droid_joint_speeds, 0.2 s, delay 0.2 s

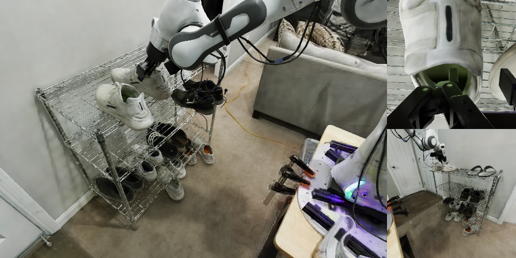R joints 16 35 -1 -92 -2 158 8, 795 209 239, 51 11 -85, -17 99 2, 46. Camera 220 673 661, 42 -58 -70, -79 -61 4

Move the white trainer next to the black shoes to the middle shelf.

[0.00, 0.03, 0.00, 0.03, 0.00, 0.00, 0.00, 0.48]
